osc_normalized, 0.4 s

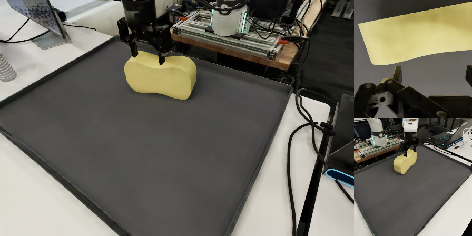R 514 -11 145, -1 -2 -100, -11 99 -2, 89. Camera 883 367 452, -54 -43 -73, -57 82 -6

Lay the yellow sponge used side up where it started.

[-0.086, -0.024, -0.016, 0.008, 0.002, -0.111, -1.00]
